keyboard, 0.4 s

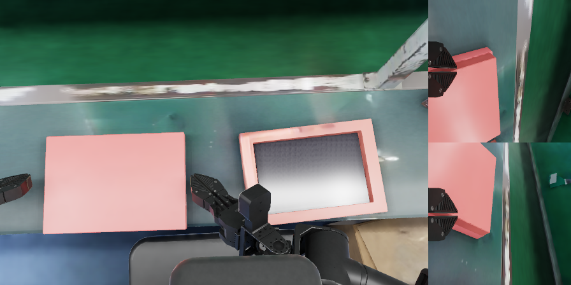R -36 947 95, -60 54 58, 80 39 46, 4. L -398 945 95, 57 68 46, 82 -49 -29, 5. Camera 1034, 0 98 19, 100 0 0

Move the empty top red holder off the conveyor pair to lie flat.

R> a1 f27 L> d4 f26 s5 x1
